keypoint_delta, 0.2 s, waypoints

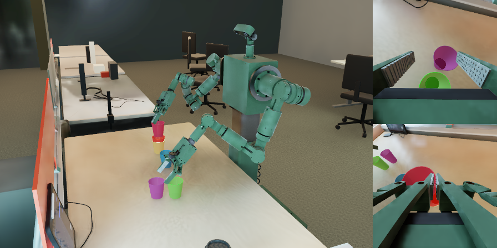R -198 697 1952, -43 70 -58, -70 15 69, 4. L -115 781 1403, -62 76 -17, -41 -13 90, 85. Camera 902, 0 34 94, 100 0 0

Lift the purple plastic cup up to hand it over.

R501500521493502506500500500 L500500500500500500500500500
